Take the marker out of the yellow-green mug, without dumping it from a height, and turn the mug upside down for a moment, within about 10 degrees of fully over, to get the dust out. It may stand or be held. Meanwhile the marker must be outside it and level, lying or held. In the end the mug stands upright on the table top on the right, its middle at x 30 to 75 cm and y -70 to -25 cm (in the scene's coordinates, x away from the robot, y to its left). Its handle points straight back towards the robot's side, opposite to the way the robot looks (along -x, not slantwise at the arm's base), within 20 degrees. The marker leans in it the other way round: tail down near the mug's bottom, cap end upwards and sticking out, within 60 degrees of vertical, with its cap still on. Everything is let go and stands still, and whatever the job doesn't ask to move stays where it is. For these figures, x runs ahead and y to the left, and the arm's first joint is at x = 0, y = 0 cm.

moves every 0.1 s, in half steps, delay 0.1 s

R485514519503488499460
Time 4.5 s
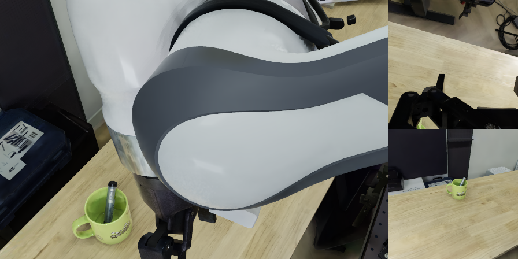C552 R502625299517596479466486407089e603524293

R468530539503476499460
R453544558506462499461
R440550571506452499471
R431554577506448499480
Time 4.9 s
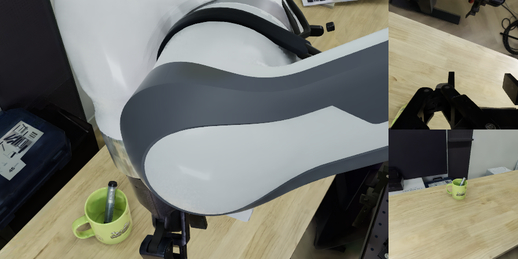C552 R500629303519597483476487404061e599524295

R428552577506444499490
R428552577506444499500
R428550577507444497500
R430550579507444497500
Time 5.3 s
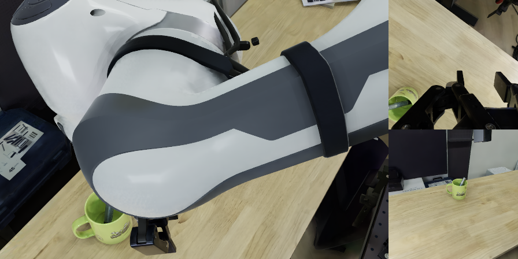C552 R492637312523597491502490400046e587527299

R430550579506444499500
R431550577506442499500
R433550578506442499500
R433552578507442500500
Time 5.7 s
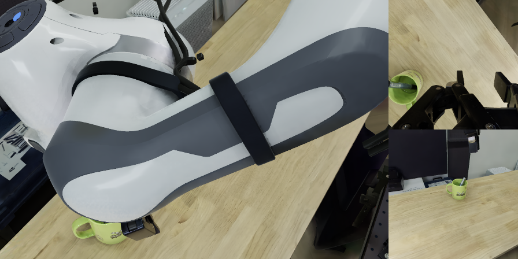C552 R484645322526597501529493405046e576531303

R431552577507444500500
R434554576507444500500
R434554576507444500500
R437554576506444499500
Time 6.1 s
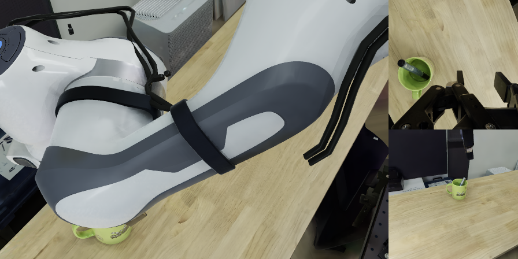C552 R477653332524596511554496416046e567536306

R437556576506444499500
R437556576507444500500
R437558576507442500500
R440562573507442500500
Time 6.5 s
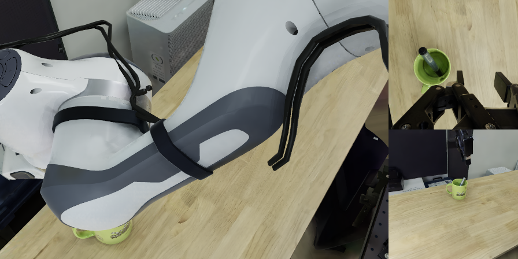C552 R470662341521596520575498434046e561541310

R443562573507442500500
R448562569507446500500
R454556560506452499500
R459548552506460499500
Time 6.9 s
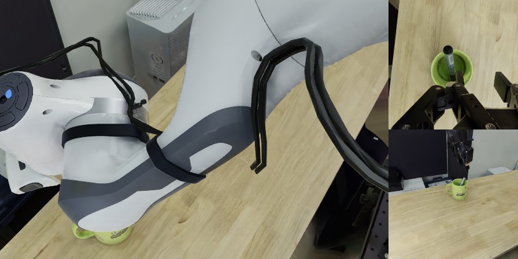C552 R464671350515595528590499456046e555547313

R468530539504472500500
R472524532504478500500
R477520528503480502500
R480518527503482502500
